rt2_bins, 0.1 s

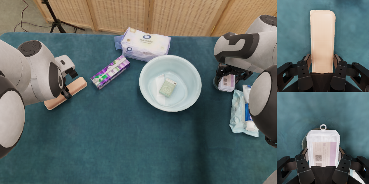R 536 -400 40, -15 1 -99, -15 -99 1, 58. L 452 312 24, 0 0 -100, -75 -67 0, 49. Camera 130 -8 848, 38 0 -93, 4 -100 2

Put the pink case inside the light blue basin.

0 128 128 128 128 128 128 201 128 127 129 127 128 128 228
